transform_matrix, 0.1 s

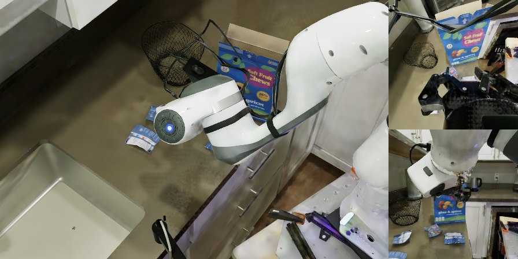R 393 213 166, 41 -66 -64, -90 -39 -18, 78. Camera -263 732 1202, 48 -33 -81, -56 -83 0
matrix: 0.129 -0.904 0.407 0.393 -0.648 -0.388 -0.656 0.213 0.751 -0.179 -0.636 0.166; gripper: 0.078

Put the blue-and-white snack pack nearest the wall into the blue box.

matrix: 0.328 -0.735 0.594 0.404 -0.475 -0.671 -0.569 0.224 0.817 -0.096 -0.569 0.112; gripper: 0.079
